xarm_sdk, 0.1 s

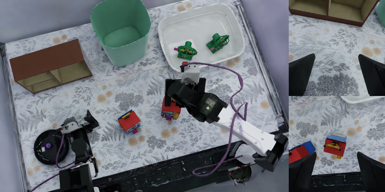R 286 -115 239, 60 -2 -80, -20 -97 -13, 91. L 348 300 71, 98 6 -19, 10 -98 18, 92. Camera 57 88 1387, 22 -6 -97, -27 -96 0
right.set_servo_cartesian([286.2, -115.1, 238.9, -171.0, -36.2, -17.1])
right.set_gripper_position(843)
left.set_servo_cartesian([347.8, 300.0, 71.1, 137.3, -75.0, 47.4])
left.set_gripper_position(850)

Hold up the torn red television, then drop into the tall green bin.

right.set_servo_cartesian([263.6, -97.9, 233.9, -174.5, -30.8, -20.5])
left.set_servo_cartesian([347.8, 300.0, 71.2, 137.3, -75.0, 47.5])
